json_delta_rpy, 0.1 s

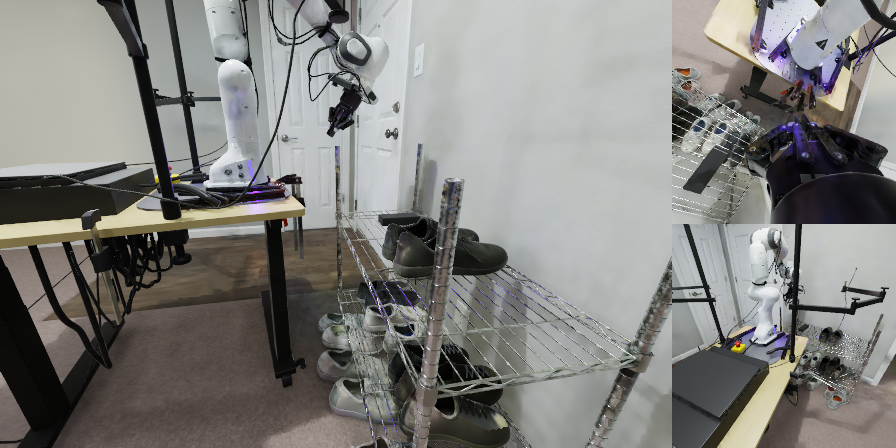R 319 -46 220, -50 18 -84, -31 87 37, 9. Camera -47 -1039 217, 34 88 -33, 93 -36 -1

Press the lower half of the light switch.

{"arm": {"position": {"x": 17.4, "y": 12.3, "z": 17.1}, "rotation": {"roll": -0.2, "pitch": -3.5, "yaw": -1.4}, "grip": 0.11}}
